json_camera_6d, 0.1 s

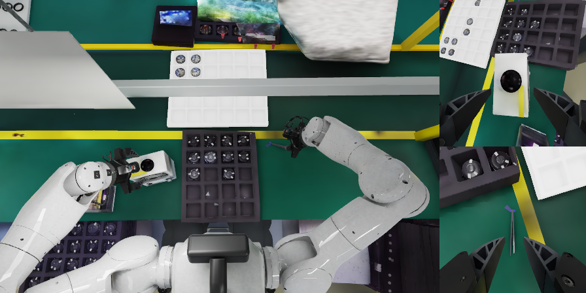R 304 -14 1066, -21 13 97, 30 -94 19, 34. L -291 77 881, 28 -4 96, 25 97 -4, 89. Camera 1113, 0 -23 -97
{"right": {"position": [0.304, -0.014, 1.066], "rotation": [-0.931, -0.329, -0.156, 0.299, -0.936, 0.188], "gripper": 0.034}, "left": {"position": [-0.291, 0.077, 0.881], "rotation": [0.926, -0.252, -0.281, 0.252, 0.967, -0.037], "gripper": 0.089}}

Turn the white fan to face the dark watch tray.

{"right": {"position": [0.301, -0.011, 1.068], "rotation": [-0.928, -0.334, -0.165, 0.298, -0.932, 0.208], "gripper": 0.035}, "left": {"position": [-0.288, 0.076, 0.880], "rotation": [0.926, -0.248, -0.284, 0.249, 0.968, -0.035], "gripper": 0.090}}
